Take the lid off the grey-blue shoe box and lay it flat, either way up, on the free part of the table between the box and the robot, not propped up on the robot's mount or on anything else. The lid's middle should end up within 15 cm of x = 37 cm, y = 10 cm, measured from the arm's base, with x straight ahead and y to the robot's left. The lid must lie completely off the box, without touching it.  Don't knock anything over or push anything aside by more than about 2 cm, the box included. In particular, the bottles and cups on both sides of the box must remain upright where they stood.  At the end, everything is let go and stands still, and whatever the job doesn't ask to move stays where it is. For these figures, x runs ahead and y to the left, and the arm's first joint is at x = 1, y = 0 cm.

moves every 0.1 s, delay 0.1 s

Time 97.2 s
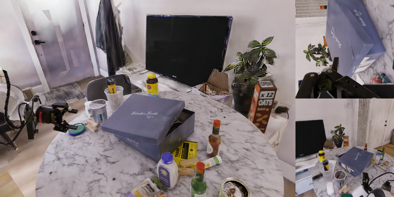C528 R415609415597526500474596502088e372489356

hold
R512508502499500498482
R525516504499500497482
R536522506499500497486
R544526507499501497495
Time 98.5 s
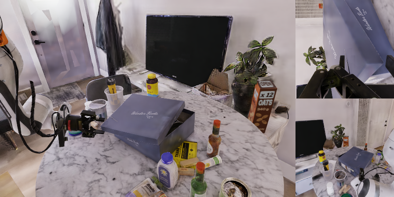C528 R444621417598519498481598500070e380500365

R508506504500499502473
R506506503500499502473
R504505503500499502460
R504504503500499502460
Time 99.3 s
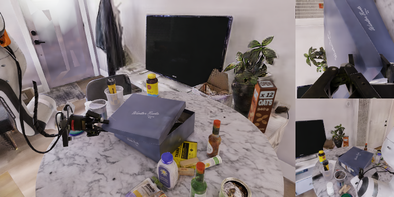C528 R446621417598518498482598501044e381501365

R499485502500498498490
R499475502499498496490
R498463501499499493490
R497455500498499491460
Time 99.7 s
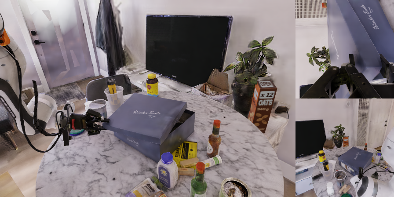C528 R447617418599515499485599502040e380500365

R495451497497499491460
R494450493497499491463
R491455487497499494466
R489459483497499496467
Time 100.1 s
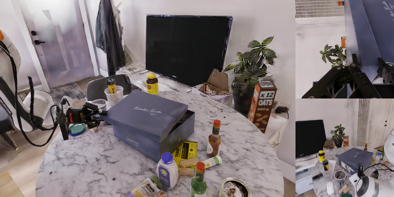C528 R446606419600506499494600503032e378497363

R491467483496499497467
R495474485496500498467
R497480487496500499490
R499484489497501499490
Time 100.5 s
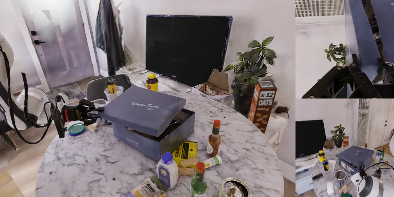C528 R444602417600504500496600502032e377493360

R499485490497501499490
R499485491497501499490
R499487492
R498490494
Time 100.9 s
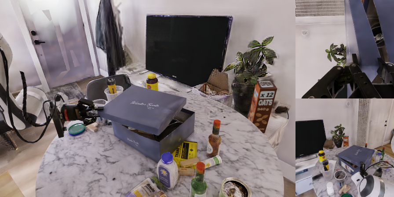C528 R444600416600503500497600500032e376492359

R498495496
R499498498
hold
R501502501
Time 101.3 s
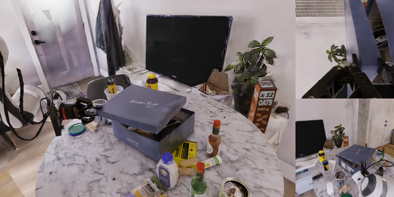C528 R443598415600504499496600499032e376490358

R501502501
R501502502
R500502502
R500503502
R500503502
R500503502
R500503502
R488502497
R475502492500501500490
R462502487500503500490
R453501484500505499490
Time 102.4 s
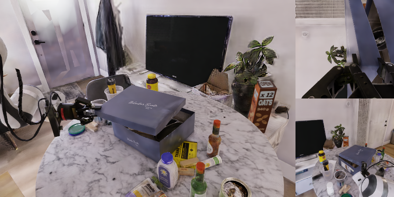C528 R441598413600504498496600499032e375490357

R453500485500506499490
R454500485501508499490
R456500485501509499490
R459501486500510499490
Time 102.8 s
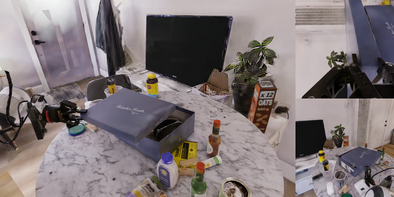C528 R427598407600504492496600500032e370490356

R458502486500511499490
R457502486500512499490
R458502487500512499490
R457504488500512499490
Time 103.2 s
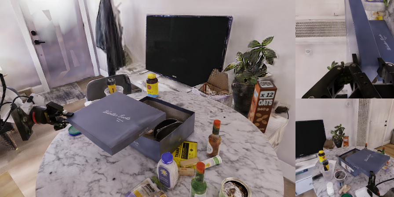C528 R414598401598504480496600501032e366493356

R456505487500511499490
R457506488500511500490
R457512488500509501490
R458517488501509502490
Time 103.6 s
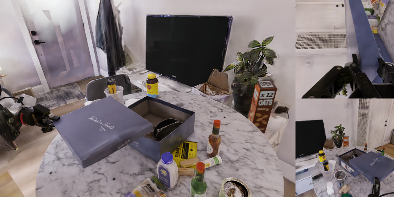C528 R401598396595505470495600500032e362496357

R461519488502507502490
R466527489503506503490
R471535491505504504490
R477534493505503504490
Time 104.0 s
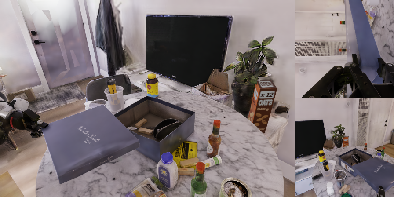C528 R390604392593510463490599500032e359501358

R485541496506502505490
R490546499507501507490
R494544500507501507490
R497540501506501506490
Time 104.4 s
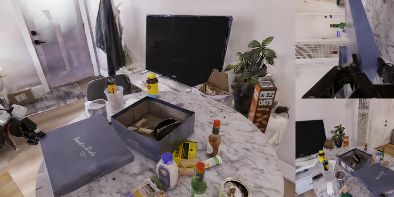C528 R386615390592516463483599503032e357505359

R498534501506502504490
R499530501505502504490
R499528501506502506514
R500526501506502507507
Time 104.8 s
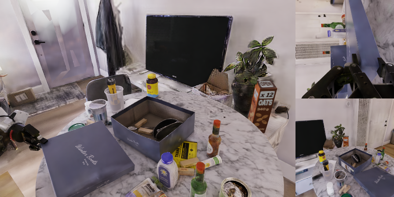C528 R385623390591520464480598504032e357508360

R501525500507503510521
R502524499508502512514
R503524496509502513516
R504522494509502514507
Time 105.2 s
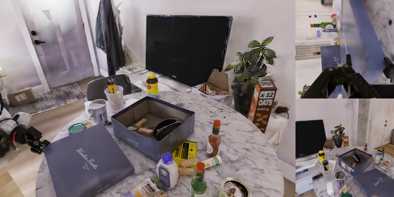C528 R386630391588530464471595508053e359508362

R504517494508501513505
R504513494508501511500
R498507497506501508500
R491503500505500505500
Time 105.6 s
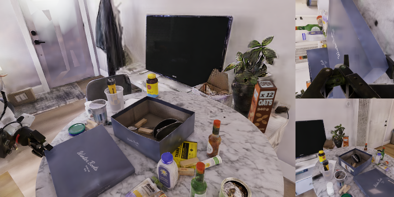C528 R386635391584539464462592513058e362506362

R481501505505500504500
R474500508505500503500
R468494512504500502513
R465487514504501501513
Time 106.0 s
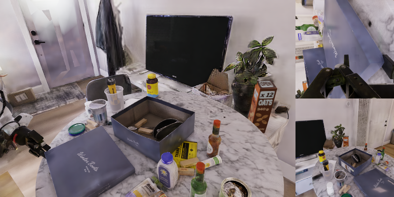C528 R381635392583543465459590514060e362505362

R468472512503501500527
R471461511502501499518
R481467507501501500517
R490477504501501500509
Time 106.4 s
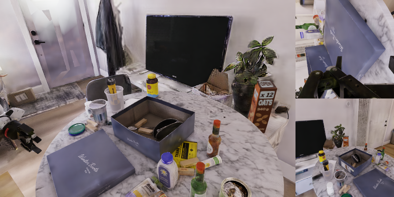C528 R373628396584543466460590516082e360504360

R497488501
R500495498
R501498497
R501498497
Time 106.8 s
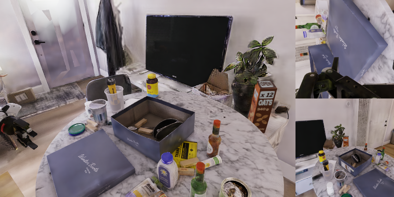C528 R371624397583543466460590517088e360502359

R501498498
R500499498
hold
hold
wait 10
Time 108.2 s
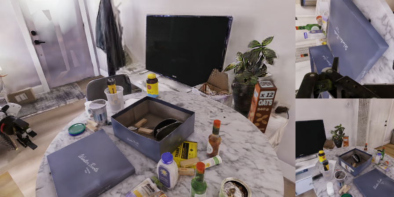C528 R371624396583543465460590516088e360502359

done
